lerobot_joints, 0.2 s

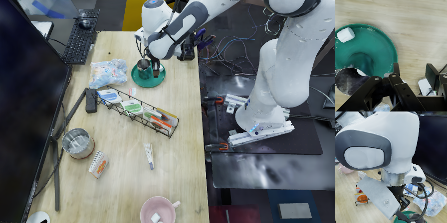R joints 5 4 -27 -142 8 146 -37, 443 -177 150, 1 3 -100, -12 99 3, 44. Camera 367 506 972, 2 -50 -87, -100 -3 0
{"j1.pos": 4.7, "j2.pos": 4.0, "j3.pos": -26.8, "j4.pos": -141.7, "j5.pos": 8.2, "j6.pos": 145.5, "j7.pos": -36.9, "grip.pos": 50}

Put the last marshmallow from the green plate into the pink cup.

{"j1.pos": 0.7, "j2.pos": 11.1, "j3.pos": -26.8, "j4.pos": -137.7, "j5.pos": 12.4, "j6.pos": 147.6, "j7.pos": -53.3, "grip.pos": 50}
